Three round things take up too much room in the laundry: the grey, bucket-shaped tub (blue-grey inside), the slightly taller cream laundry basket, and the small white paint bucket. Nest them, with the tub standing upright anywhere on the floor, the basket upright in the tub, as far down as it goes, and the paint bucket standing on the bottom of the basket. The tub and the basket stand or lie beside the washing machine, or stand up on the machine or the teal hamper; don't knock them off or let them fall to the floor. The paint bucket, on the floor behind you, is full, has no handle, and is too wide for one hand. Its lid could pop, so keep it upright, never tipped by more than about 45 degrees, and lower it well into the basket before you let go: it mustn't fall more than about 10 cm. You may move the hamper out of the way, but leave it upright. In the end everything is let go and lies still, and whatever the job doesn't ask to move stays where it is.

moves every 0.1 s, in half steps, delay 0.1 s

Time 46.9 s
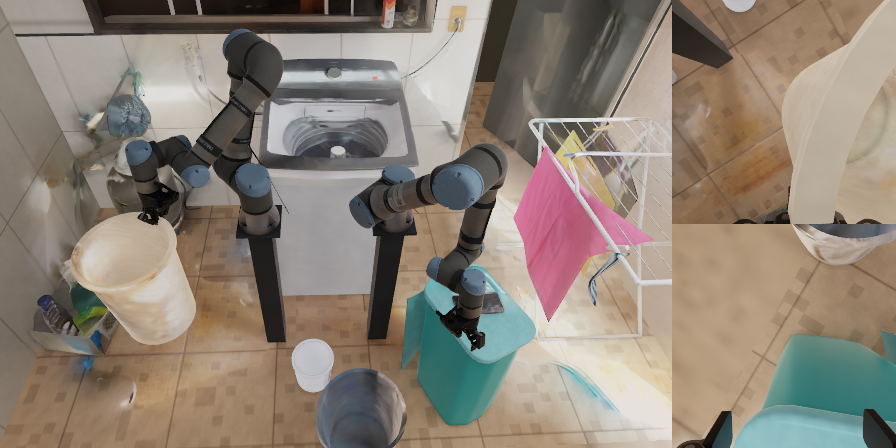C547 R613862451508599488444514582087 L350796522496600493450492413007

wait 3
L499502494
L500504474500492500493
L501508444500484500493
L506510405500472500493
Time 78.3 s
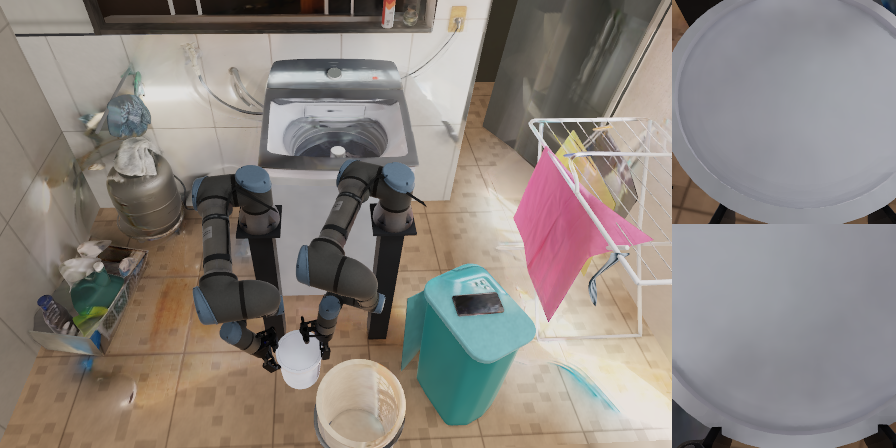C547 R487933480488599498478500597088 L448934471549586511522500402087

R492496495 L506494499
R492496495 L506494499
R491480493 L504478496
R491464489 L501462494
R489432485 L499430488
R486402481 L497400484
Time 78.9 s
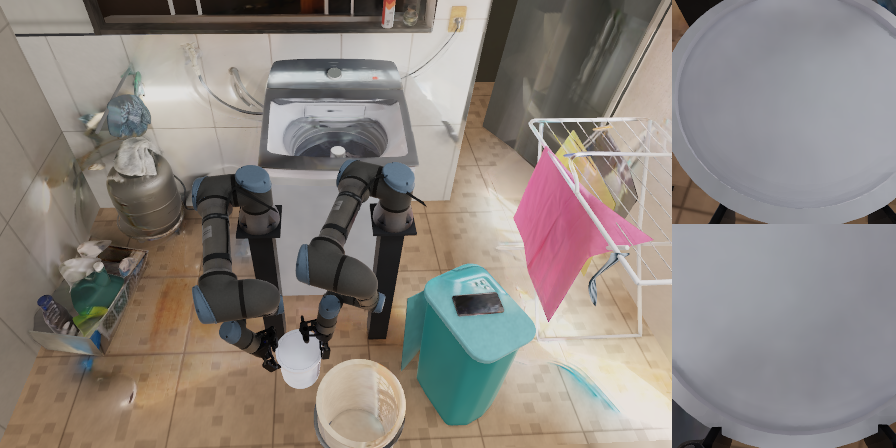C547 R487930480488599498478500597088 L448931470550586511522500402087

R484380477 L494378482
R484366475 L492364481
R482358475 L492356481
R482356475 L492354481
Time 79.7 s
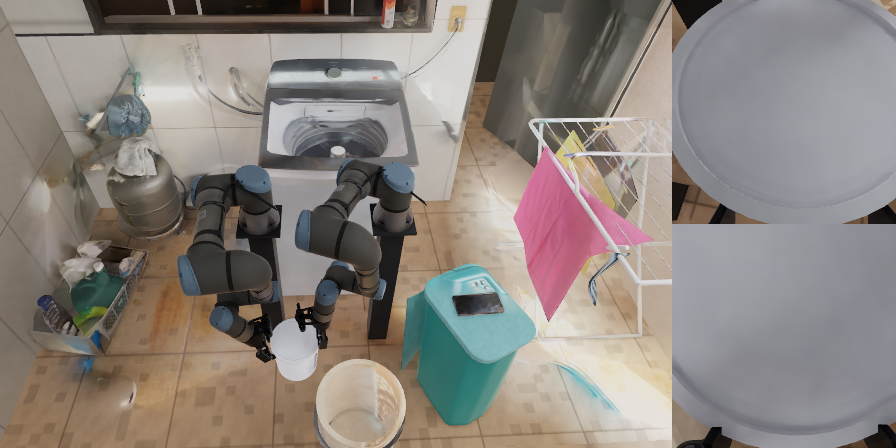C547 R485899475488599498478500597088 L446900466550586511522500402087

R498352478 L509350483
R504352478 L515350483
R508372479 L519370484
R512392481 L523390486
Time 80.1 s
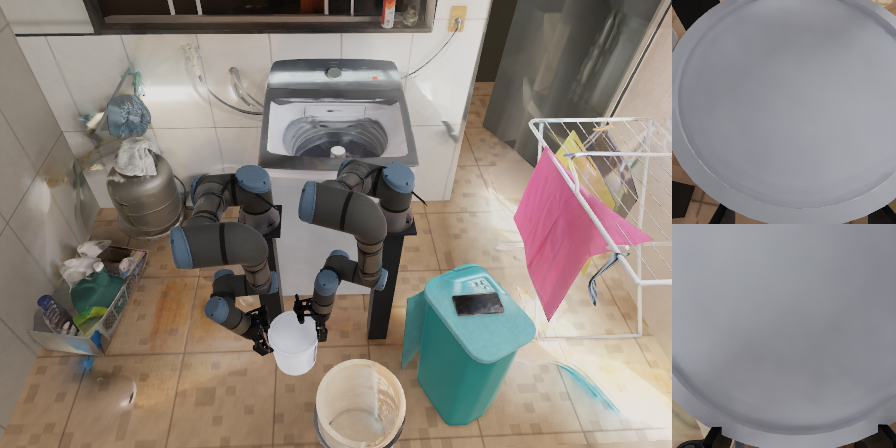C547 R485881473488599497478500597088 L446882463550586511522500402088

R509426485 L519424490
R505452488 L515450493
R499474490 L512470497
R497486492 L508484499
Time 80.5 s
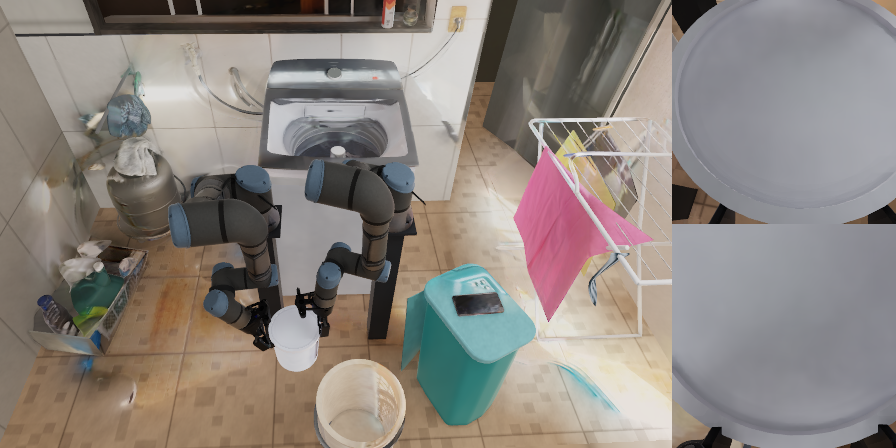C547 R487873471488599497478500597088 L448874462550586511522500402088

R496492494 L508490499
R496494494 L506492499
R494496495 L506494499
R494496495 L506494499
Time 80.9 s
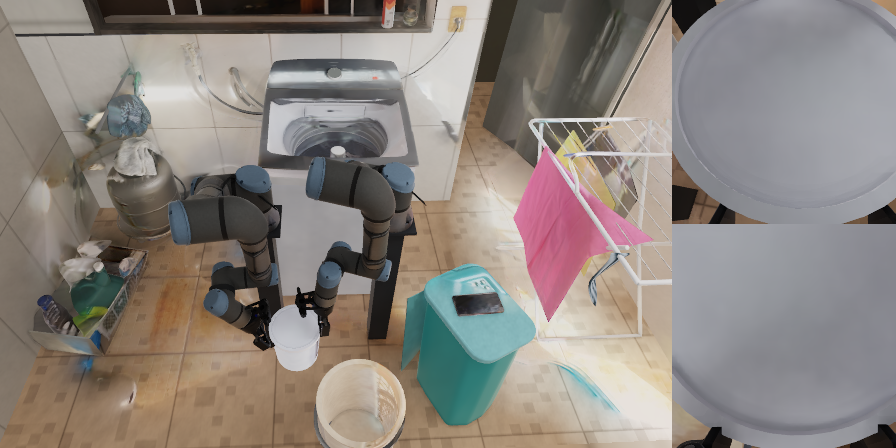C547 R487872471488599498478500597088 L448873462550586511522500402088

R494498495 L506496501
R494498495 L506496501
R501488490 L512486495500498502500
R507478485 L517476491
R516474479 L525472484498498504500
R522476474 L532474479498498504500
R526478470 L536476475499500506500
R529480467 L540480473
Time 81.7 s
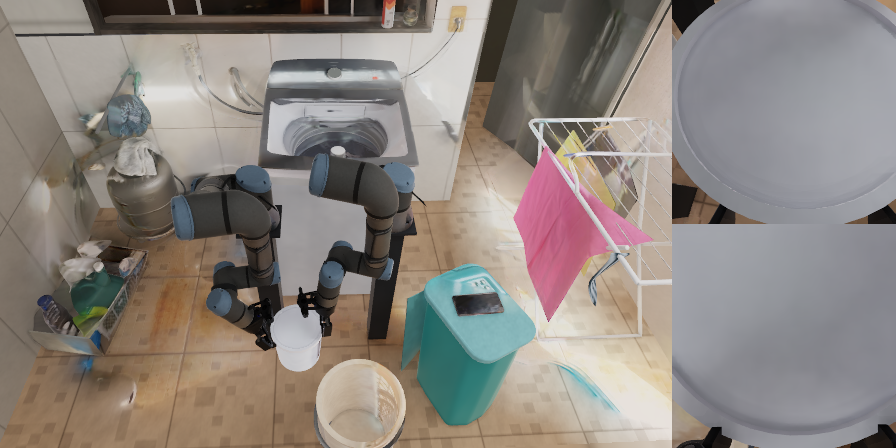C547 R490870469488599498478500597088 L450870460547587511522500402087

R531482465500500500500 L540480471499500506500
R524486470 L534484477
R524488470 L534486475
R525490468 L536488475498500502500
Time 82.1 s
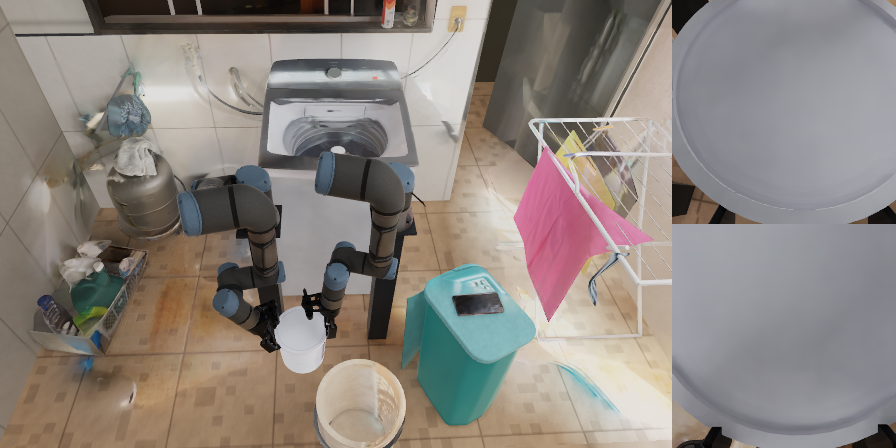C547 R494868466488599498478499597088 L454869457545589511522501402088

R529492465 L540490473498500504500
R531492463 L542492470
R533494463 L543492468498498504500
R531494465 L542492470
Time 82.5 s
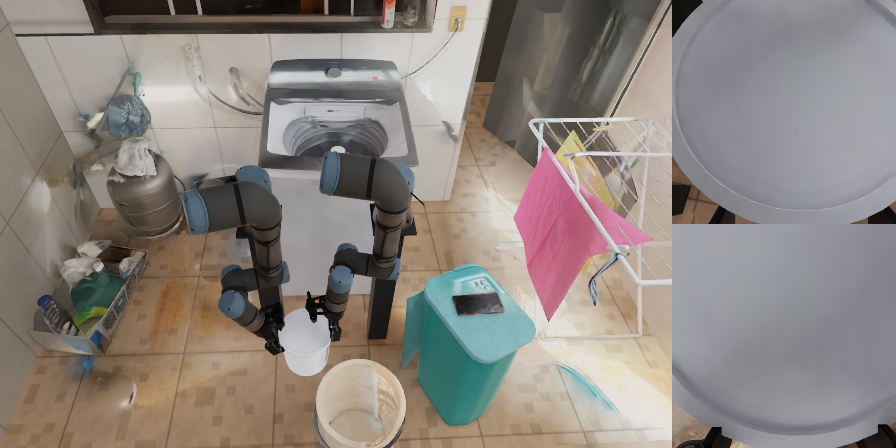C547 R498868463489599498478499597088 L458868454543590510522501402088

R531494465 L542492470498498504500
R531496463 L542494470
R531496463 L542494470498500504500
R533496463 L543494468
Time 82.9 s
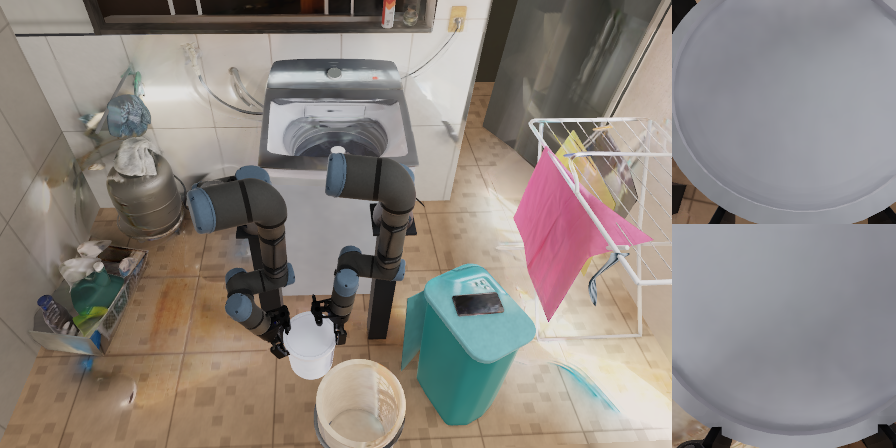C547 R502867460489599498477499597088 L462868450541591510522501402087

R533496461 L543494468498500504500
R531496463 L542494470
R531496463 L542494470498500504500
R531496465 L542494470498498504500
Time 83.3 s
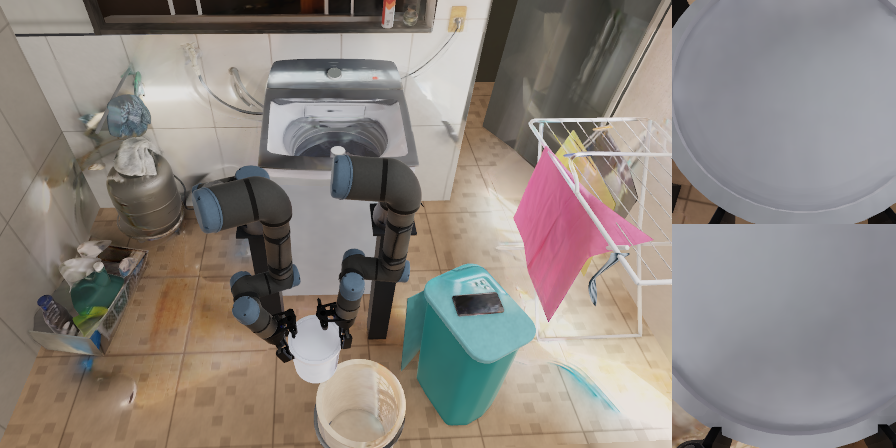C547 R507867456489599498478499597088 L467868447539592509522501402088

R533498463 L544494470498498504500
R533498463 L543494468498498504500
R533498463 L543494468498498504500
R531498465 L542496470
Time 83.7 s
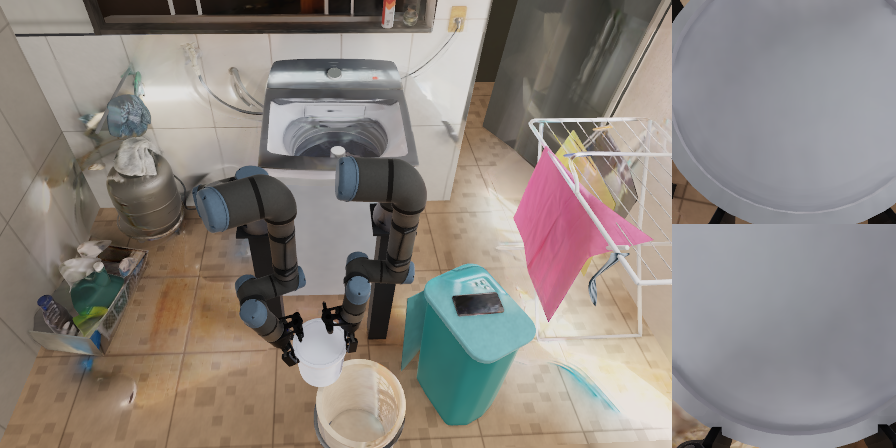C547 R511867453489599498477499597088 L471868443537593509522501402088

R531498465 L542496472498500504500
R529496465 L540496473
R527496468 L538494475498500504500
R526496470 L536494477
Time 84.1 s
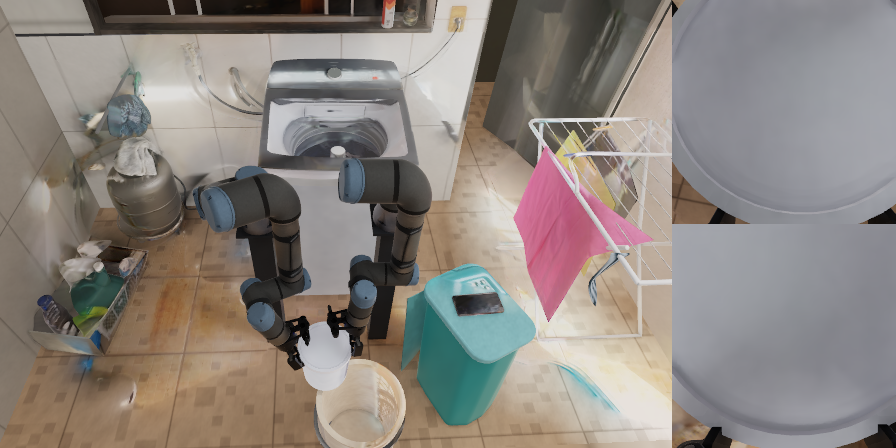C547 R515867450489599498478499597088 L475868440535593508522501402087

R522498472 L534494477
R520498474 L532494479498498502500
R518498474 L529494482
R516498477 L527494484
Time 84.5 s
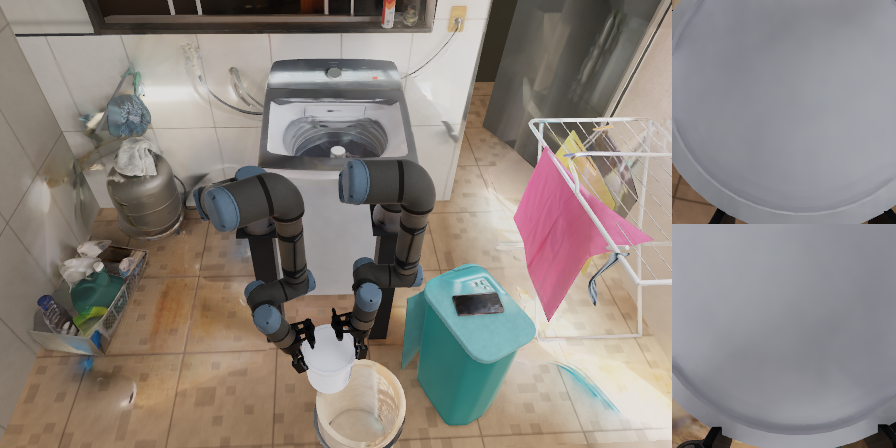C547 R518867447489599498477499597088 L478868437533594508522500402087

R514498479 L525494486
R512498481 L523494486500500500500
R510498481 L521494488
R509498483 L521496488500500502500
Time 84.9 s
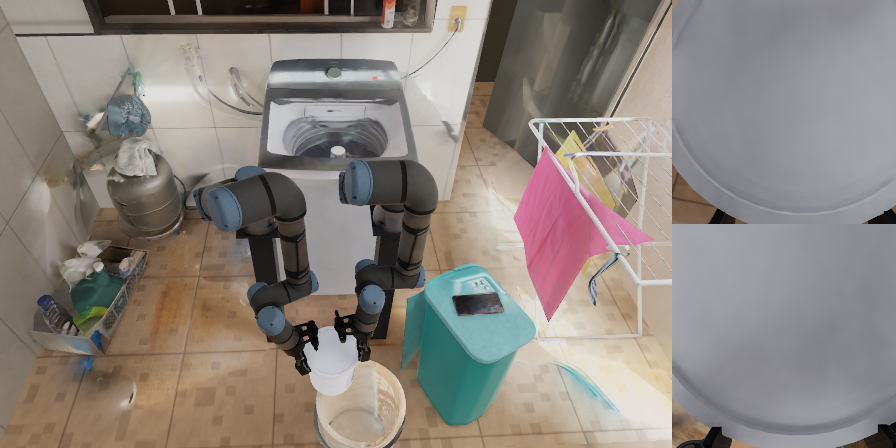C547 R521867445489599498477499597088 L480868436532594507522500402087

R509498483 L519496490
R507498485 L519496490
R507498485 L517494493
R505498486 L517494493
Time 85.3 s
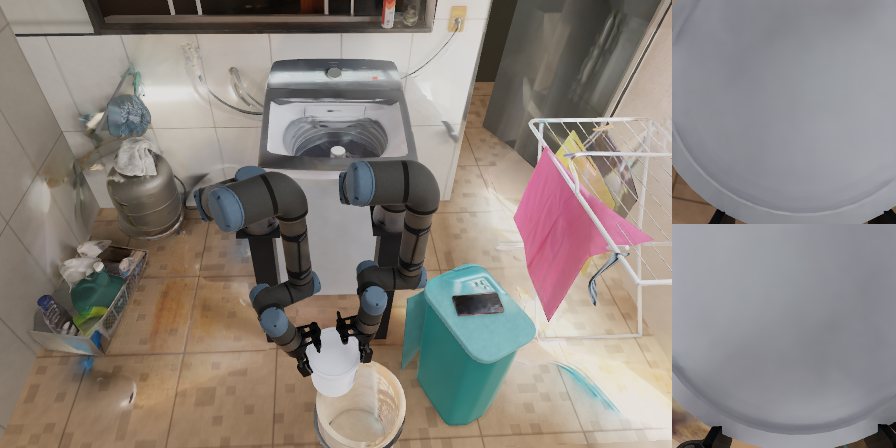C547 R522867444489599498477499597088 L482868435531595508521501402087

R503498488 L515494493
R503498488 L515494493
R503498488 L515494493
R503498488 L515494493498498500500
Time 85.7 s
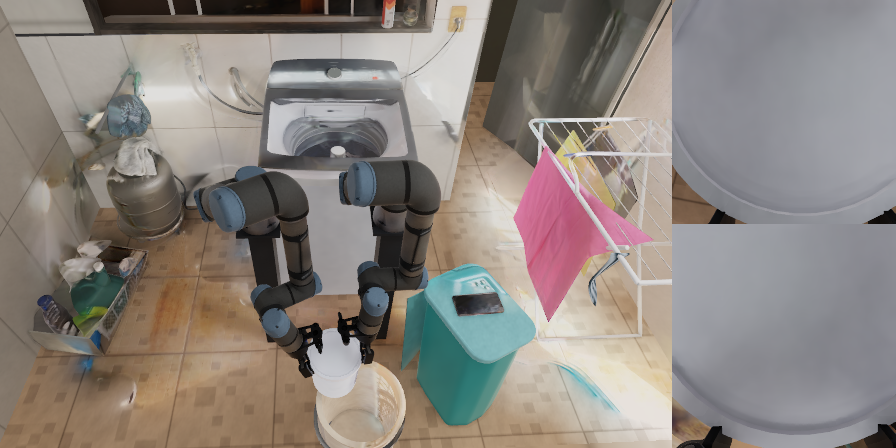C547 R523867443489599498477499597088 L483868434531595507521501402087

R503498488 L516494495
R503498488 L514496495
R503498488 L514494495
R503498488 L514494495
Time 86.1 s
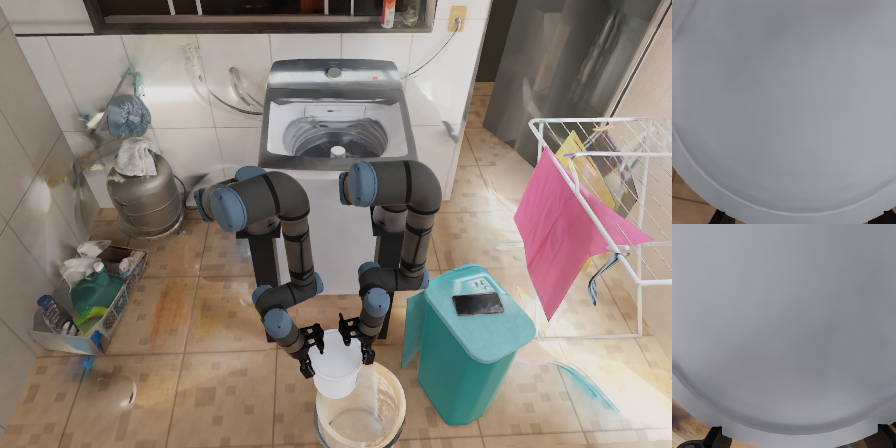C547 R524867443489599498477499597088 L483868433530595507522500402087

R503498488 L514494495
R503498488 L514496495
R501498490 L514496495
R499498490 L512496497
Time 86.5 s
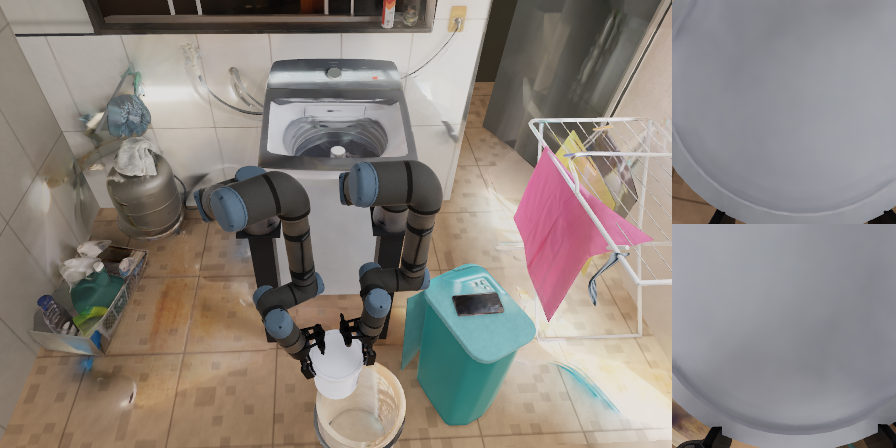C547 R524867442488599498477499597088 L484868432530595507522500402087

R497500492 L510496499
R497500492 L508496499
R495500492 L508496501
R496500494 L508496501
R496500494 L508496501
R496500494 L508496501
R505500488 L517496493500498500500
R514500481 L525498486500498502500
R520500478 L531498481
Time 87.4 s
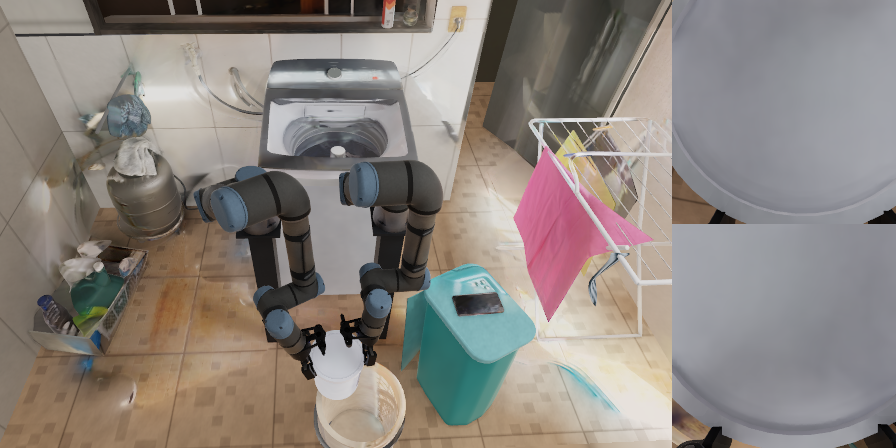C547 R525867442488599498477499597088 L485868432529595507522500402087

R526504474 L536500477500500504500
R530506471 L540502475
R532508469 L542504472498500504500
R533508467 L544504472
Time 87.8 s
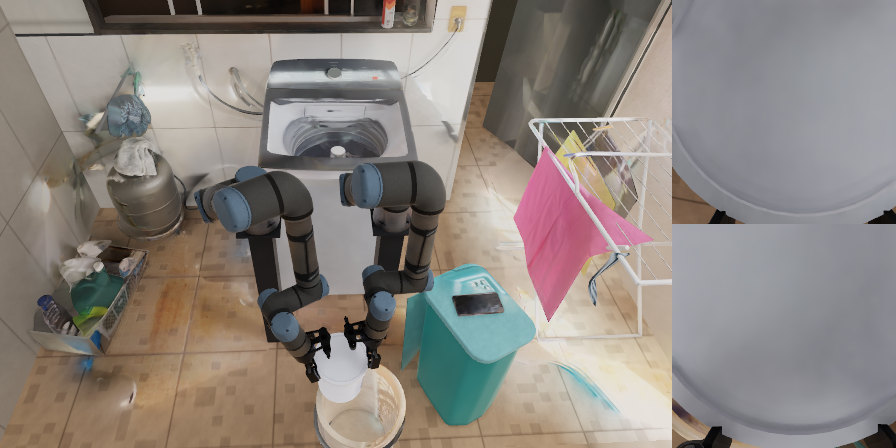C547 R529867439489599498477500597088 L488868429527596506522500402087

R533510467 L544504470498498504500
R532508469 L542504472
R530514471 L540508475498498504500
R530518471 L540514475499498506500
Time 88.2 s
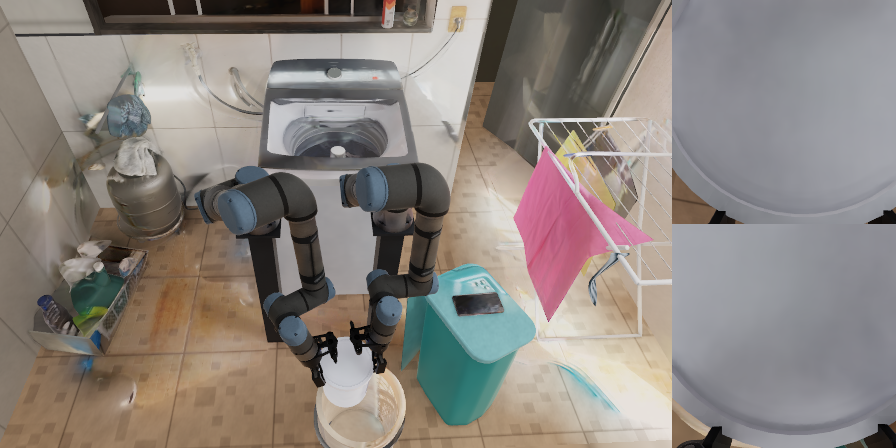C547 R533868435489599498477500597088 L493869425525597506522500402087

R530522471 L538518477
R530524471 L540520477499500506500
R530526471500502500500 L540522477
R522522476 L533518481
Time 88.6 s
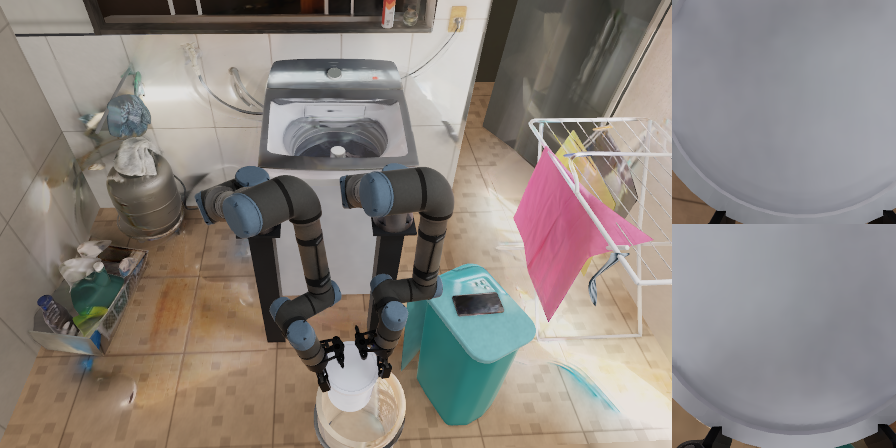C547 R537870432488599498477500597088 L497871422523597505522500402087

R520526478 L531522483500500504500
R518530480 L529526484
R516536481 L529532484500498504500
R516540481 L529534484498498504500
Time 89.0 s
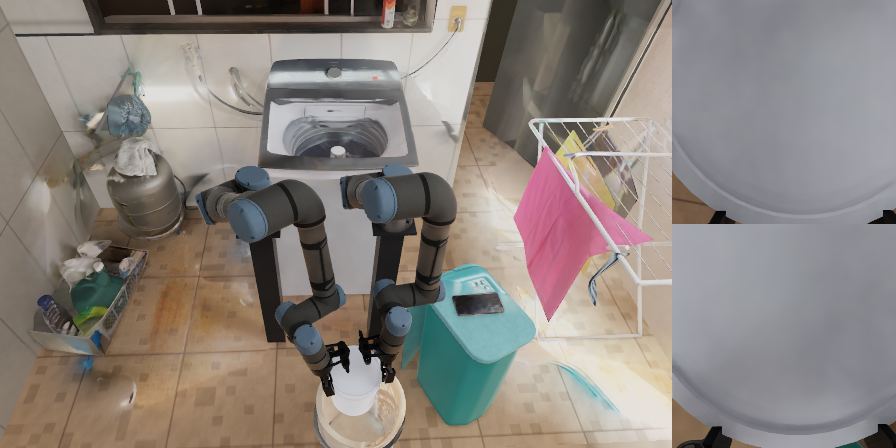C547 R540874430489599498478499598088 L499874420521598505521500402087

R518542480 L529536484498498504500
R515538483 L525532486
R513540485 L523534488498498504500
R511540487 L521536490
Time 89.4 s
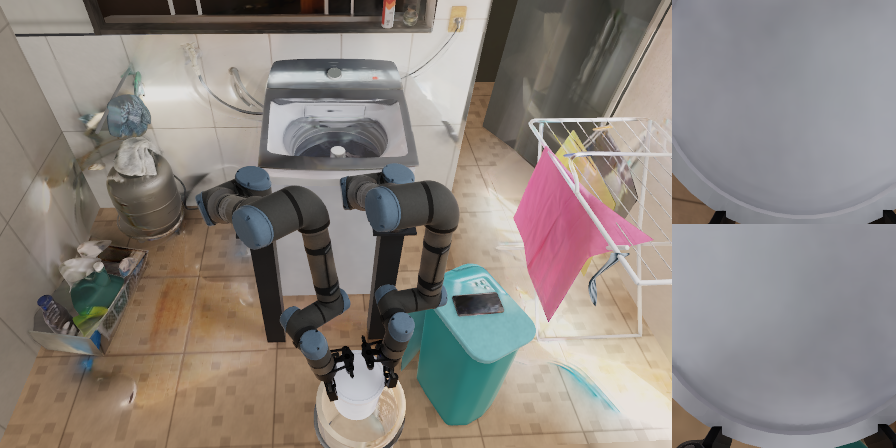C547 R542878428489599498478499598088 L502879418518598504522500402087

R511544487 L521538490498498504500
R511546487 L521542490498500504500
R509548487 L521542490499500506500
R509544489 L519538492
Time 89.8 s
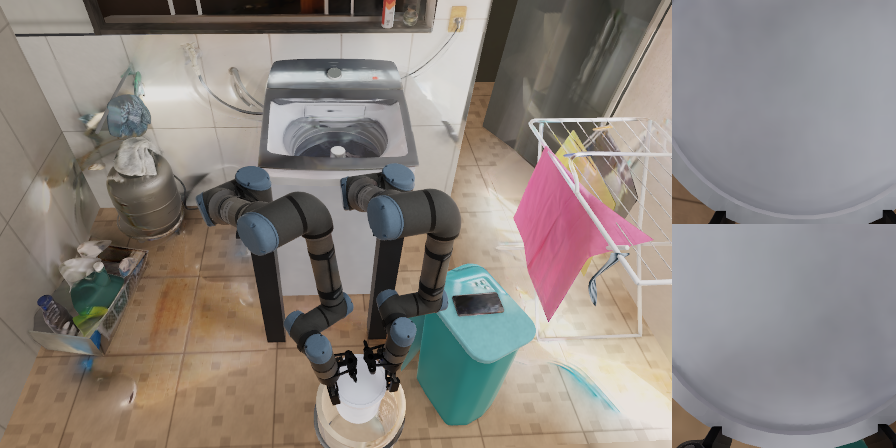C547 R544883427489599498478499598088 L503884417516599503522500402087

R505544492 L517538493
R503542492 L516536495500498504500
R501540494 L514536497
R501538494 L512534497
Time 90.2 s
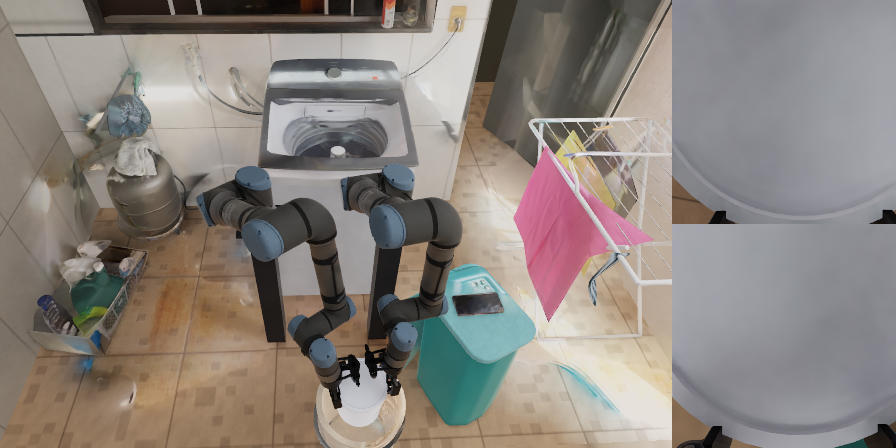C547 R545888426489599498478499598088 L504889416513599503522500402087

R500536496 L512530497498498502500
R500534496 L512528499
R500530496 L510526499
R500528496 L510522499498500502500
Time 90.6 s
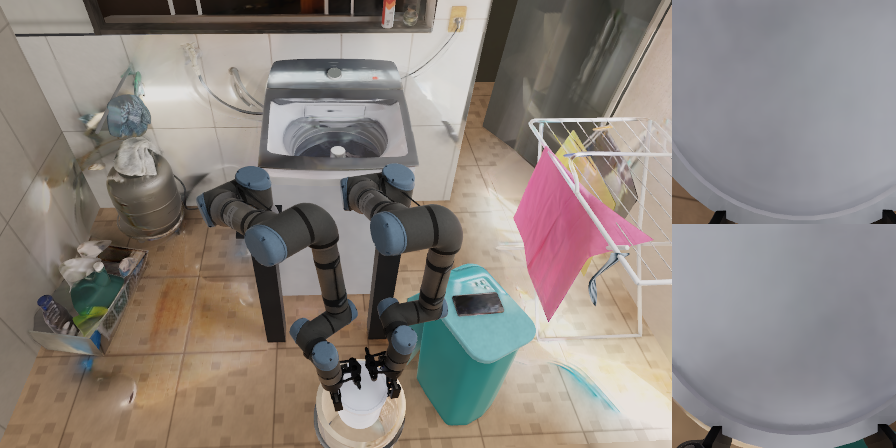C547 R546892425489599498478499598088 L504893416512599503522500402087

R500526496 L510520499
R500522496 L510516499
R500520496 L510516499
R498518496 L510514499
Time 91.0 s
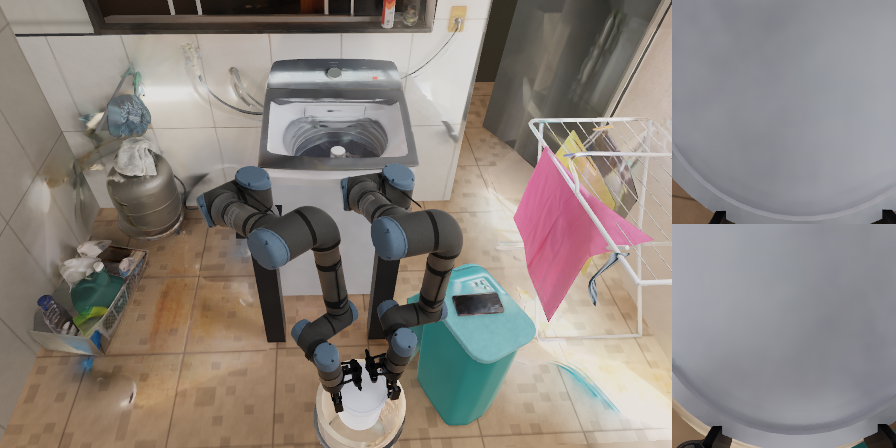C547 R546895425489599498478499598088 L505895416511599502521500402087

R498516496 L510512499
R498516496 L508512499
R498514496 L508510499
R498514496 L508508499
